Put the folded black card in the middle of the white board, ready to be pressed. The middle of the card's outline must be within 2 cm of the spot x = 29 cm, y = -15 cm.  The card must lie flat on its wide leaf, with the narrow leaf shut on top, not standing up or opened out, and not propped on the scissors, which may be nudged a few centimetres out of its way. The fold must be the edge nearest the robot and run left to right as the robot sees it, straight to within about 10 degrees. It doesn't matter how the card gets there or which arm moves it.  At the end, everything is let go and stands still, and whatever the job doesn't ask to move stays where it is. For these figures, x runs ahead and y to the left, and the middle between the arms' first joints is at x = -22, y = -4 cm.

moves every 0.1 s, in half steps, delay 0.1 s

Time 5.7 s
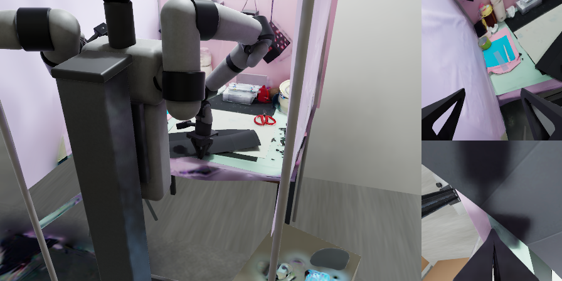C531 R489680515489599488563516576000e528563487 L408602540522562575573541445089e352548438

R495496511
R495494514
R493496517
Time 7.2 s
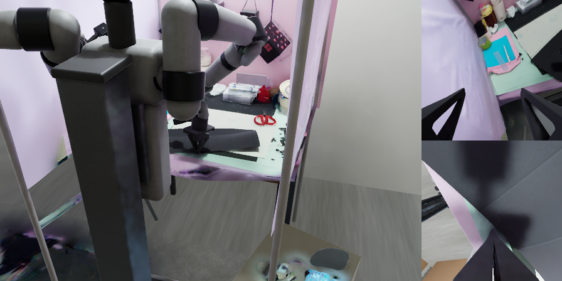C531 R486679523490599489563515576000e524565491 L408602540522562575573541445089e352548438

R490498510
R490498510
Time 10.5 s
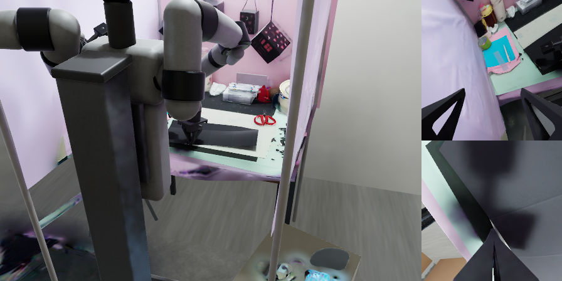C531 R480679536489598485563518575000e514568497 L408602540522562575573541445089e352548438

R493468517508492506500
R490462535519484511500
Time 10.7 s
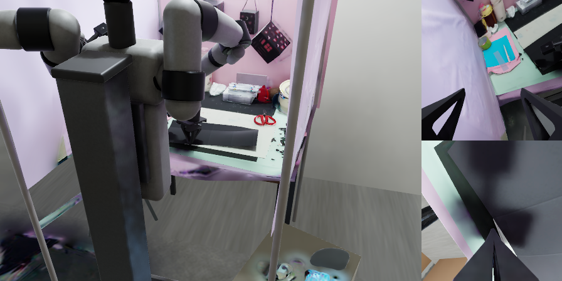C531 R479676538488598487561517577000e515566497 L408602540522562575573541445089e352548438

R486472541524480514500
R485484543521482515500
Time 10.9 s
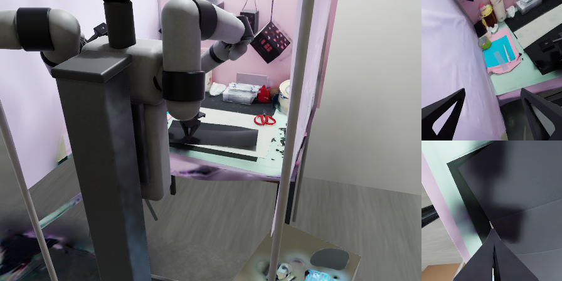C531 R476673543483598496554513583000e516564496 L408602540522562575573541445089e352548438

R494494523511490508500
R495498518510492507500
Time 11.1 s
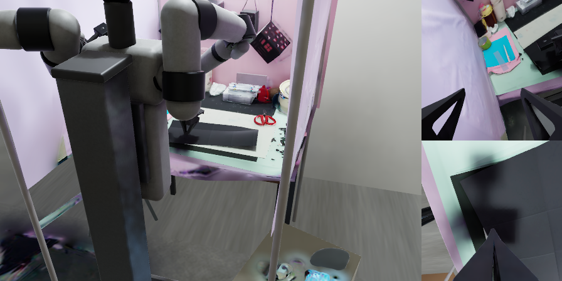C531 R475673546479598500550510586000e517563495 L408602540522562575573541445089e352548438

R491500523513488509500
R490500525511488508500
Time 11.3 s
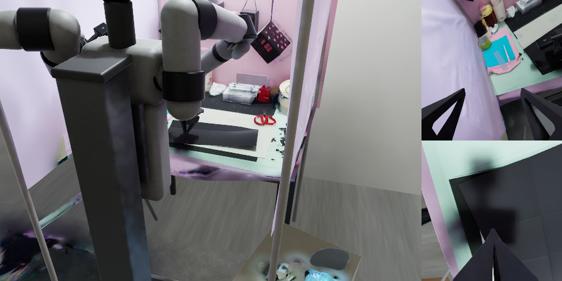C531 R474672549476597505545506589000e518564495 L408602540522562575573541445089e352548438

R495504511505494503500
R500508507505496503500
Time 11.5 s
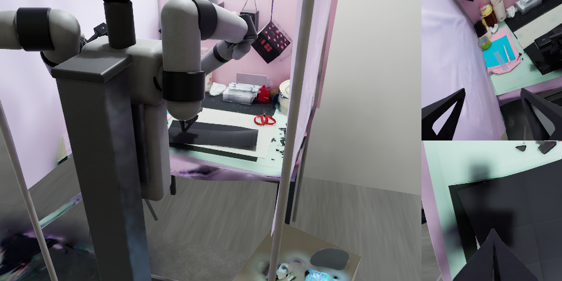C531 R474672551474596507543505590000e518564495 L408602540522562575573541445089e352548438

R495510507507494505500
R499512509507494505500
